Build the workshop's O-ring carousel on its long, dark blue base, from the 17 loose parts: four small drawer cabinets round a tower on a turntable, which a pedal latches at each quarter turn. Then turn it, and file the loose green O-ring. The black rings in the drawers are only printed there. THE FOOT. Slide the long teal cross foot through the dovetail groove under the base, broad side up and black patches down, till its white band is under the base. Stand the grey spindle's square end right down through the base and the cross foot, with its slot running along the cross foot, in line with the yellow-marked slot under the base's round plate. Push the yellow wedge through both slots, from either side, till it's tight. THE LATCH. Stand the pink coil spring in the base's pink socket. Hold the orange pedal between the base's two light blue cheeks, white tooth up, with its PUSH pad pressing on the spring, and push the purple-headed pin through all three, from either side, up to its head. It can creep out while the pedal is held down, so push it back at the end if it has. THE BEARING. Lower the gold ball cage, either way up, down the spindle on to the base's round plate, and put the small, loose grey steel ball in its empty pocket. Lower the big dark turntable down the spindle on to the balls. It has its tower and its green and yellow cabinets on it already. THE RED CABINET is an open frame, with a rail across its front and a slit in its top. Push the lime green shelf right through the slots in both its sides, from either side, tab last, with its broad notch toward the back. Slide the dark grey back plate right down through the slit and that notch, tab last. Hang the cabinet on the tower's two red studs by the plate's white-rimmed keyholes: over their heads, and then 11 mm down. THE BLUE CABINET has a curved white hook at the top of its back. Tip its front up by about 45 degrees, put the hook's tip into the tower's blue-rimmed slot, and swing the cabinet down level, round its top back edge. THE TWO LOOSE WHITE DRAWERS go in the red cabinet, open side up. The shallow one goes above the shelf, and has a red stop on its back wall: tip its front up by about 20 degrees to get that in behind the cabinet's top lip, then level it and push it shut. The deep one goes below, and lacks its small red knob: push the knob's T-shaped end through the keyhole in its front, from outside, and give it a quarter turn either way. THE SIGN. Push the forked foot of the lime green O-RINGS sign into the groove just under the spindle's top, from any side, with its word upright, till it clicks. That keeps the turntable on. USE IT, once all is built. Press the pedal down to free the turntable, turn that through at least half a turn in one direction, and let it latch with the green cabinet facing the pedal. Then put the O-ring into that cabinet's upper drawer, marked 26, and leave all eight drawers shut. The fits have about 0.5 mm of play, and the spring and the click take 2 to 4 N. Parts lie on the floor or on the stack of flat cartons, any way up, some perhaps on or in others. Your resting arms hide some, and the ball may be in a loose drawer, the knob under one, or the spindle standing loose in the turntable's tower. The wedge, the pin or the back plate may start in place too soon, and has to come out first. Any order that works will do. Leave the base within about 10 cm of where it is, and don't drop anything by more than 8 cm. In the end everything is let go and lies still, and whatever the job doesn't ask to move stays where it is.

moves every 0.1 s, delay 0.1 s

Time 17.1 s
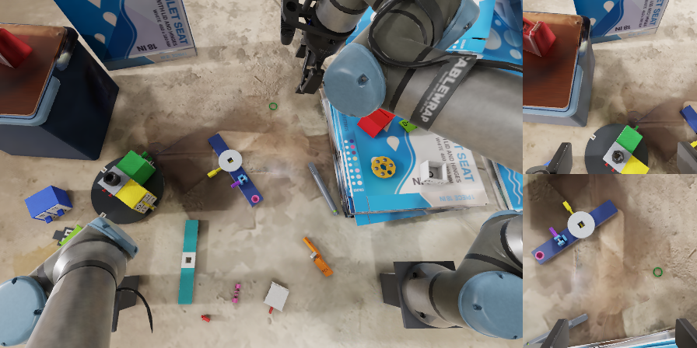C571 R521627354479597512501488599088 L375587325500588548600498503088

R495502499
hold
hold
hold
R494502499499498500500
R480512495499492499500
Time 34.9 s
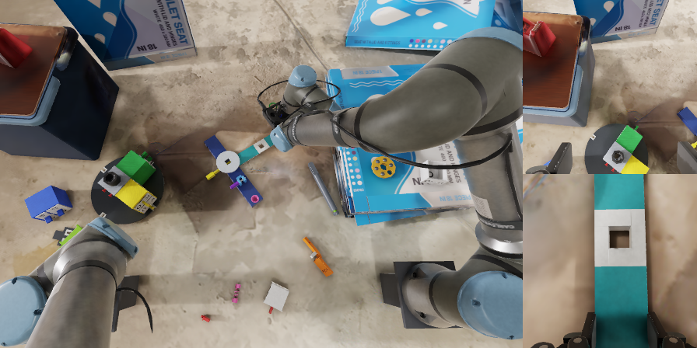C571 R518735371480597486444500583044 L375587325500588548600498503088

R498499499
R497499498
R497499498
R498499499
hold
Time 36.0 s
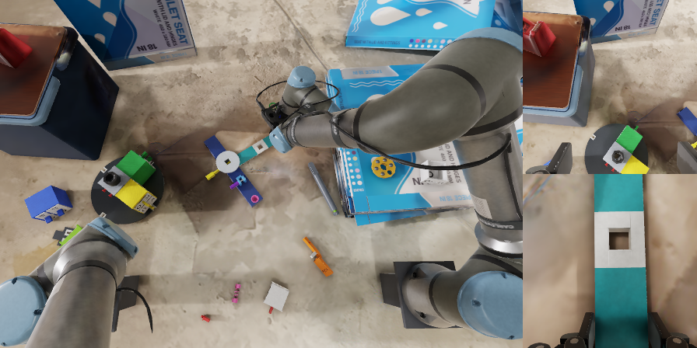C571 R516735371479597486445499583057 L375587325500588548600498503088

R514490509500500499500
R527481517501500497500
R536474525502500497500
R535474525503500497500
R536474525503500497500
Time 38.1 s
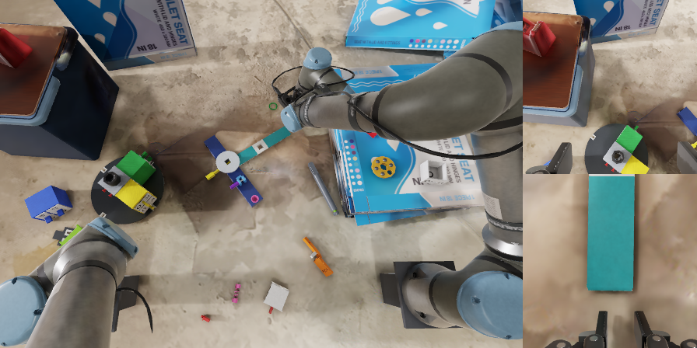C571 R532732385486598490442500581025 L375587325500588548600498503088

R492512496
R490508494
R487504491
R488503490
R487503488
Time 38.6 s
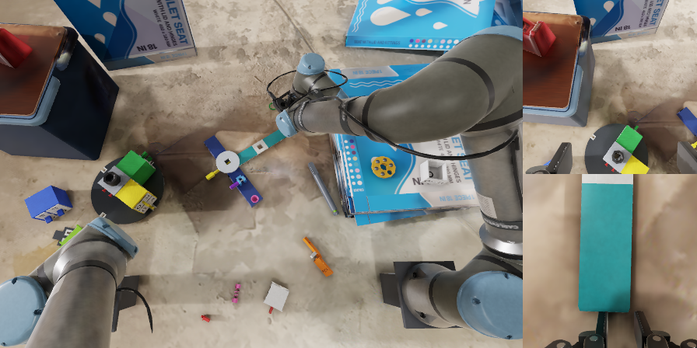C571 R528735383486599490441500581026 L375587325500588548600498503088

R486502487
R500500500
R500500500
R513499510
R509499507
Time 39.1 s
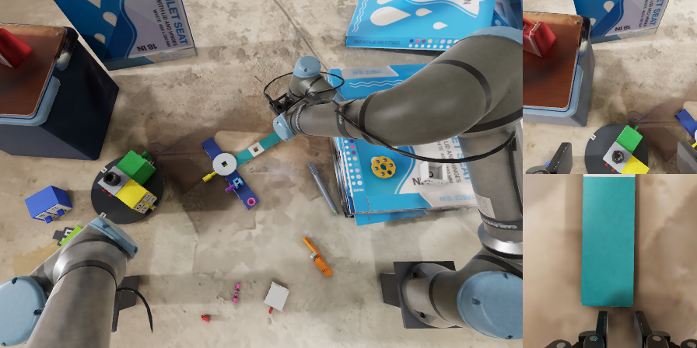C571 R527735382486599490441500581026 L375587325500588548600498503088

R504501502
R501502499
R501502499
R501502496
R502503493
R502503491
R500501492
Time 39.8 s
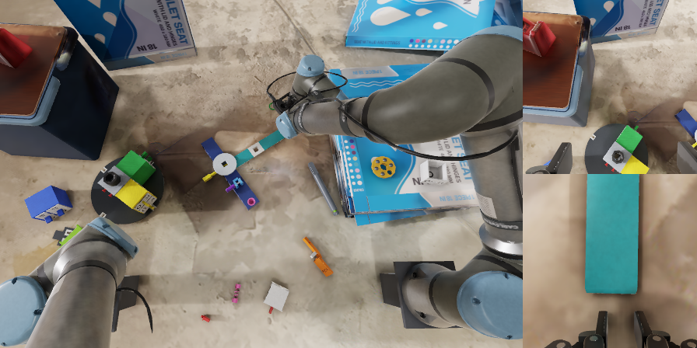C571 R529735382486598489441500581026 L375587325500588548600498503088

R498500492
R496500492
R494499494
R492499496
R491499498
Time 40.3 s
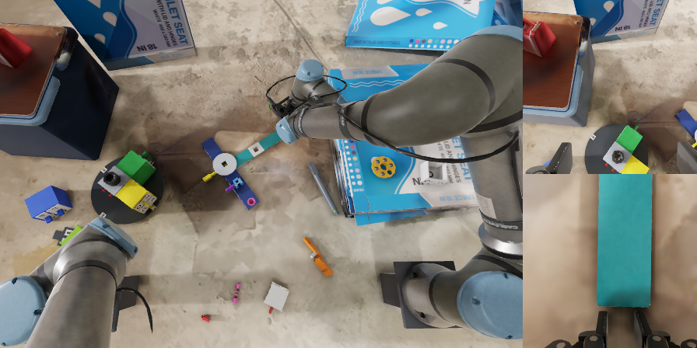C571 R528736378486598489441500581026 L375587325500588548600498503088

R491499499
R494499499
R495500498
R494501498
R494501499
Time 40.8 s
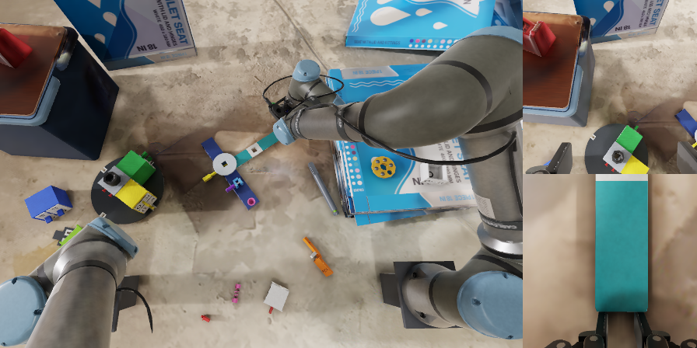C571 R525735378486598490441500581026 L375587325500588548600498503088

R494501498
R495501498
R495501497
R496501498
R497501497
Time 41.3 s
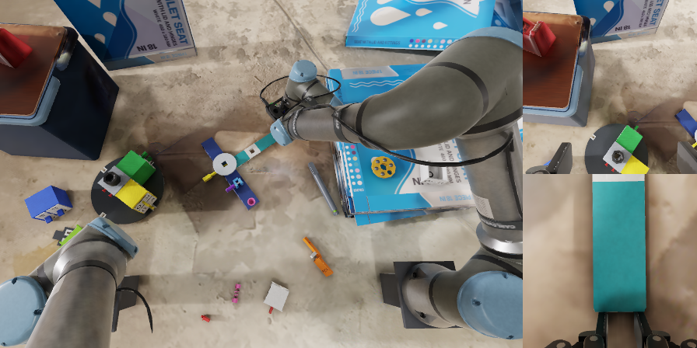C571 R523735378486598490441500581026 L375587325500588548600498503088

R497501498
R497501498
R497501498
R497501497
R497501497
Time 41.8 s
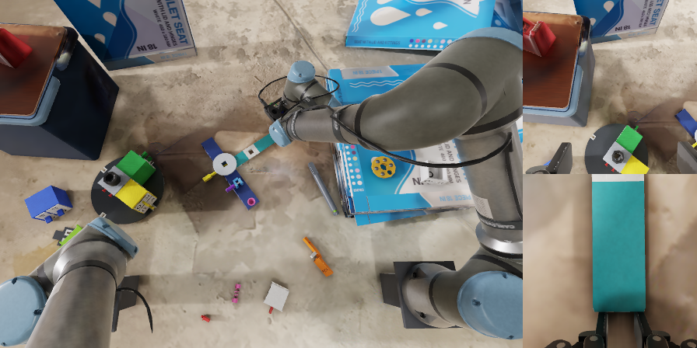C571 R522735377486598490441500581026 L375587325500588548600498503088

R498501497
R498501498
R498501498
R497501498
R497501498
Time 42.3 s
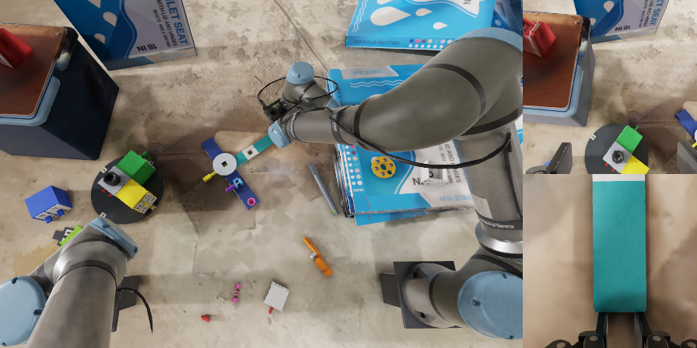C571 R521735376486598490441500581026 L375587325500588548600498503088

R497501497
R498501498
R499501498
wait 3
R495500496
R491500493
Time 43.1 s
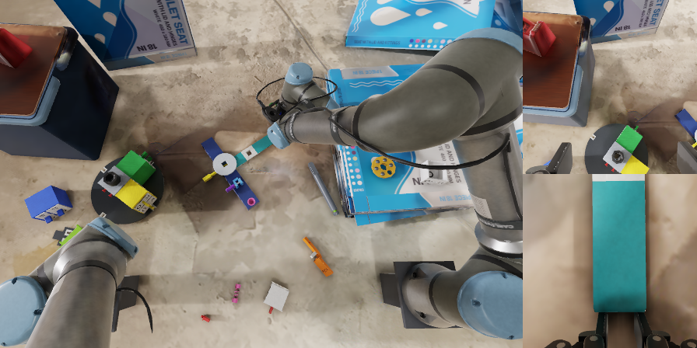C571 R520736375486598490441500581026 L375587325500588548600498503088

R488500491
R488500492
R487499492
R487499492
R488499491
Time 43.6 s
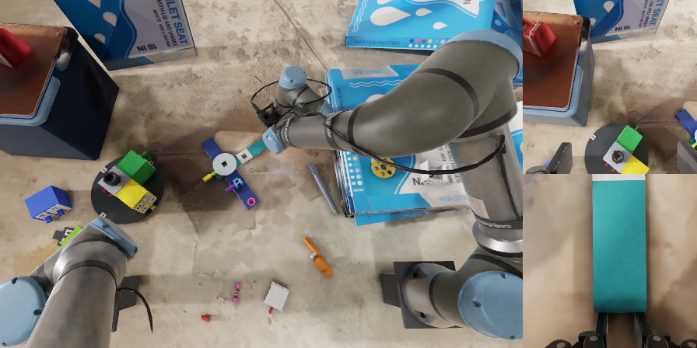C571 R515736372486598489441500581026 L375587325500588548600498503088

R488499491
R488499491
R487498492
R487498492
R488498493
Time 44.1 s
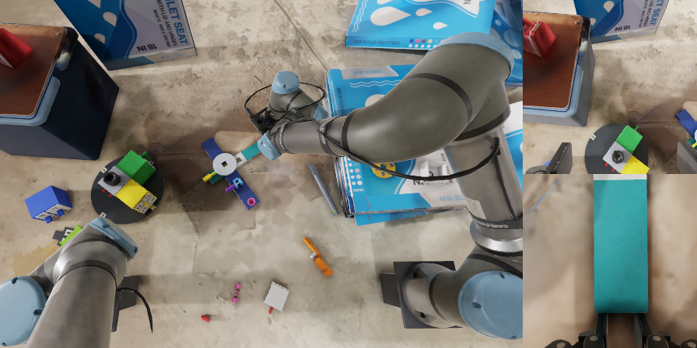C571 R509736367486598489441501581026 L375587325500588548600498503088

R492498496
R493498496
R492498495
R491498495
R492498496
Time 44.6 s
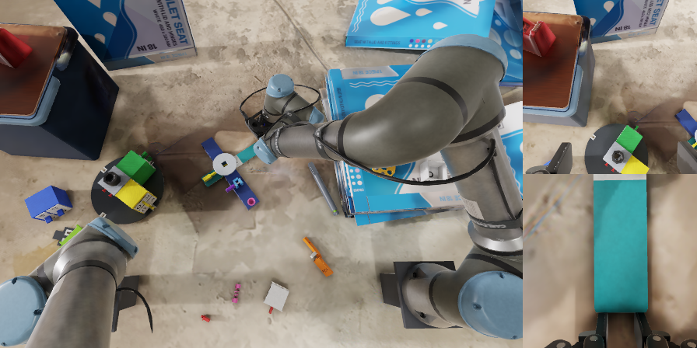C571 R505736364486598489441501581026 L375587325500588548600498503088

R493498496
R493498496
R494499497
R494499497
R494499498
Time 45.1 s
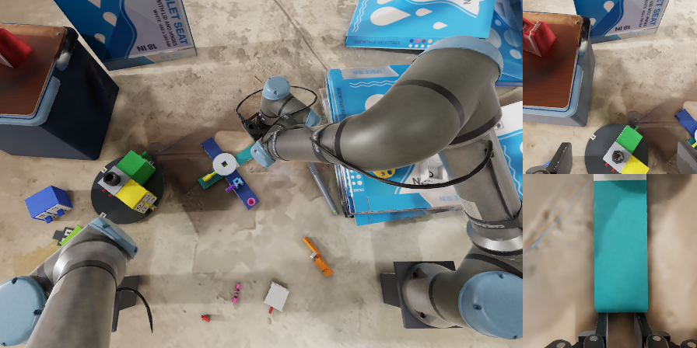C571 R503736363486598489441500581026 L375587325500588548600498503088

R495499498
R496499498
R497499497
R497499498
R497499499
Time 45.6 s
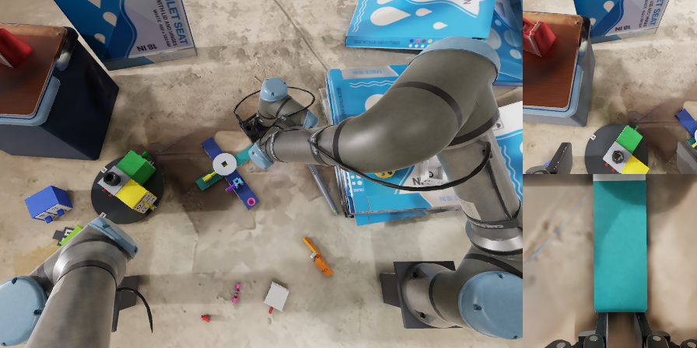C571 R501736361486598489441500581026 L375587325500588548600498503088

R497499499
R497499499
R497499499
R497499499
R497499499
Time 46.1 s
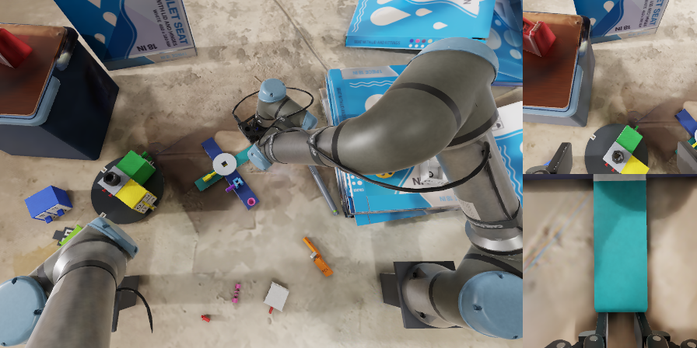C571 R500736360486598489441500581026 L375587325500588548600498503088

R497499499
R497499499
R497499499
R497499499
R497499500
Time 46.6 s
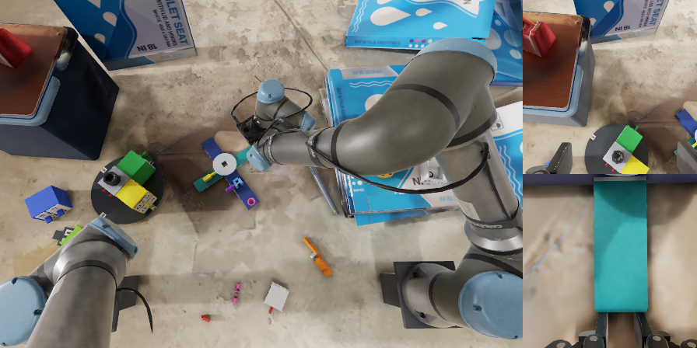C571 R499736360486598489441500581026 L375587325500588548600498503088

R497499500
hold
hold
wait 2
R505481503
R510461506
